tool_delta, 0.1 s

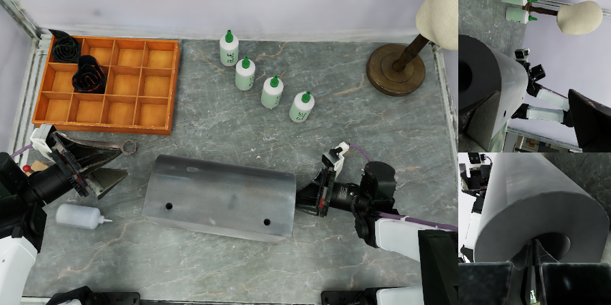R 134 778 125, -93 23 28, 17 96 -22, 0. L -227 658 179, 74 23 64, 11 -97 22, 81. Camera 866, 0 96 29, 100 0 0

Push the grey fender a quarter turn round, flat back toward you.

R516469505509498486500 L500500500500500500501
